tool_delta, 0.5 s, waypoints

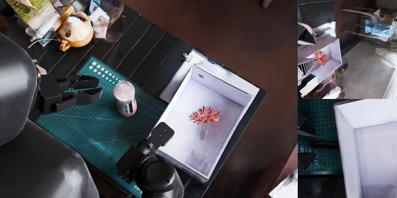R -28 1102 179, -1 100 0, 75 1 -66, 32. L -131 843 348, 88 38 29, 41 -31 -86, 26. Camera 1139, 0 94 35, 100 0 0

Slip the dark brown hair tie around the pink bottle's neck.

R499501523499500500501 L500500500500500500499
